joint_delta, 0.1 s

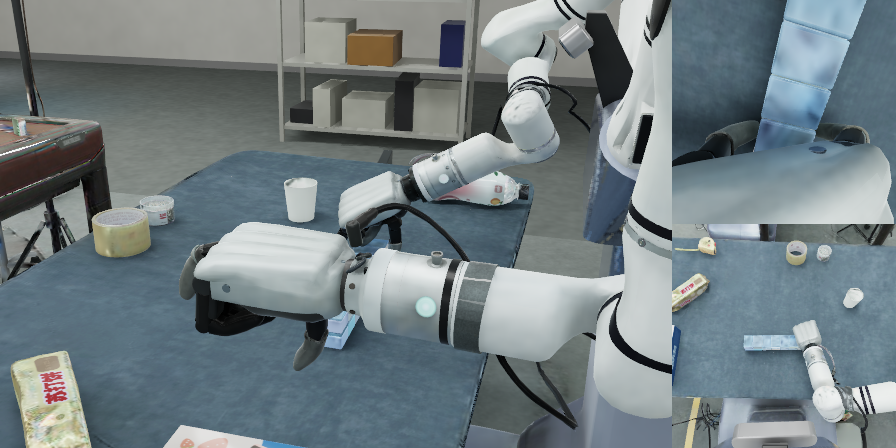R joints 45 -115 18 -97 -27 81 -88, 356 -97 21, 0 0 -100, 96 27 0, 46, tips 0 94 127, -11 133 144, -16 84 81, -32 81 71, -50 77 73. L joints -6 -70 -3 -90 88 85 6, 335 384 179, 40 -53 -75, 89 3 45, 98, tips 14 72 137, 26 159 141, 29 87 84, 40 81 67, 53 86 53. Camera 107 864 474, 28 -89 -36, -96 -30 0

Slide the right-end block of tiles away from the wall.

R502515487493502500518493
